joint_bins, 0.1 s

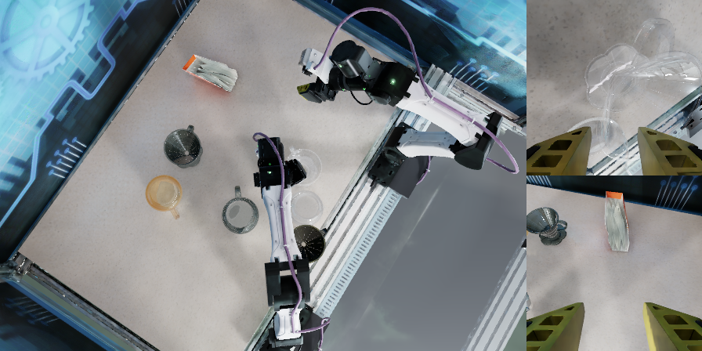R joints 2 63 65 -44 -9 -9, 318 -266 268, 73 19 -66, 26 -97 0, 47. L joints -51 119 97 -59 22 -26, 218 -71 88, -21 -33 -92, -42 -82 39, 38. Camera 191 149 1394, 7 -14 -99, -84 -54 1

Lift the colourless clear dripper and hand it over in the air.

128 128 128 128 128 128 131 128 128 126 129 128 128 103
